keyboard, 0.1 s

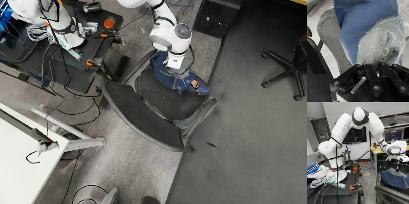R 110 917 407, -1 100 0, 85 1 52, 15. Camera 930, -1 98 20, 100 1 0

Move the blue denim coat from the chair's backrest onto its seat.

> a7 f9 s8 x14
